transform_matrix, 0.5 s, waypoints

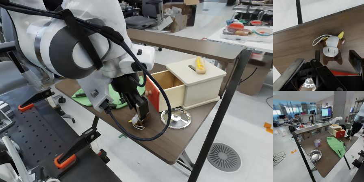R 514 -97 51, 22 -4 -98, 18 98 0, 56. Camera 275 -385 393, 53 62 -58, 73 -68 -6
matrix: -0.960 0.176 0.217 0.514 0.172 0.984 -0.035 -0.097 -0.220 0.004 -0.975 0.051; gripper: 0.056

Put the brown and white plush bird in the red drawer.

matrix: -0.954 0.183 0.239 0.522 0.177 0.983 -0.044 -0.101 -0.243 0.000 -0.970 0.034
